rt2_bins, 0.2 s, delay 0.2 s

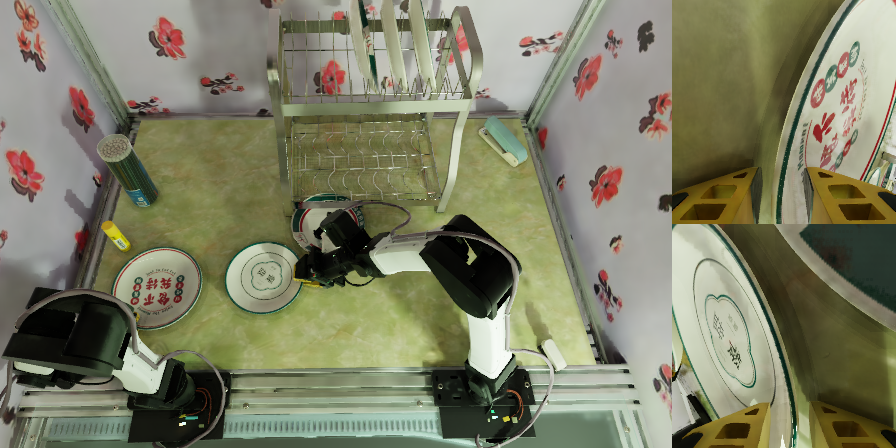R 240 67 19, -1 74 -68, -1 -68 -74, 19. L 138 424 21, 71 -25 -66, 63 -22 75, 24. Camera -171 0 951, 51 -1 -86, -1 -100 1

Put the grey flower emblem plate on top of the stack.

0 128 128 128 128 128 128 205 128 128 128 128 128 128 205
